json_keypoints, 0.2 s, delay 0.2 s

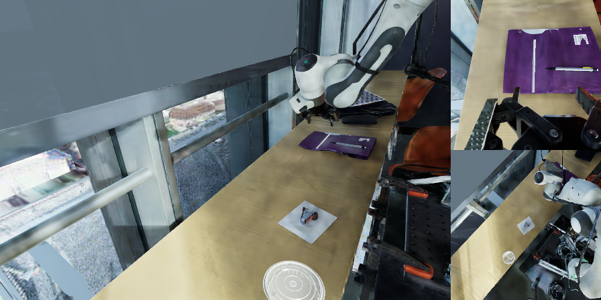R 631 -439 142, 0 -62 -78, -100 -1 0, 88. Camera 331 581 505, 57 -71 -41, -80 -60 -9
{"arm": {"points": [630.7, -364.2, 235.8, 685.3, -438.2, 141.6, 576.8, -438.8, 141.6]}}

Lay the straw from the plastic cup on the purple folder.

{"arm": {"points": [633.2, -365.3, 234.4, 687.8, -439.4, 140.4, 579.7, -440.1, 140.3]}}
